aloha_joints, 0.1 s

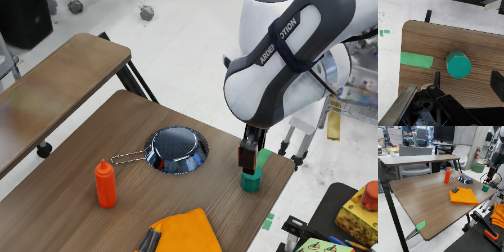R joints -23 24 1 -132 -1 155 -35, 480 -197 86, -1 0 -100, -24 97 1, 66. Camera 218 393 813, 40 -58 -71, -82 -57 0
[-0.402, 0.421, 0.010, -2.300, -0.021, 2.712, -0.620, 0.75]

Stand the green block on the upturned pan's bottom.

[-0.401, 0.510, 0.005, -2.284, -0.029, 2.801, -0.624, 0.75]
